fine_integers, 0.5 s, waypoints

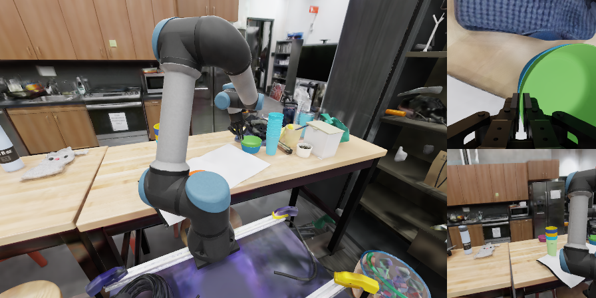R 467 -377 74, -17 -18 -97, -64 -72 25, 4. Camera -360 127 520, 79 -38 -48, -43 -90 0
46683,-37692,7395,27160,-10318,-1314,411

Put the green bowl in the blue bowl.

46600,-37683,7298,27152,-10310,-1332,2812
